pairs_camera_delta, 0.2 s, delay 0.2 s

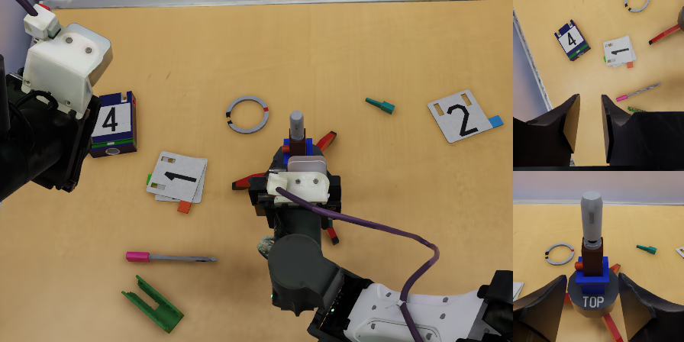R 54 -8 780, 2 -90 43, 99 -2 -10, 57. L -196 -38 634, 23 -40 89, 90 44 -4, 25. Camera 854, -10 -43 -90

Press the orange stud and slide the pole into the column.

R: position x=+2 y=+4 z=+9 rotation rx=-0.2 ry=+0.1 rz=+1.0 grip=+1 | L: position x=+0 y=+0 z=+0 rotation rx=-0.1 ry=+0.0 rz=+0.0 grip=+1
